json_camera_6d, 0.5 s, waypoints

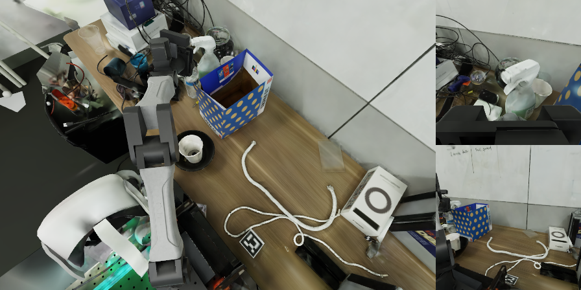R -112 -315 792, 36 -64 67, 92 36 -16, 26. Camera 784, 0 -41 -91
{"arm": {"position": [-0.112, -0.315, 0.792], "rotation": [0.138, -0.678, -0.722, 0.921, 0.355, -0.157], "gripper": 0.026}}

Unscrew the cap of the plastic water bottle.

{"arm": {"position": [-0.109, -0.291, 0.812], "rotation": [0.046, -0.738, -0.673, 0.996, 0.087, -0.027], "gripper": 0.000}}
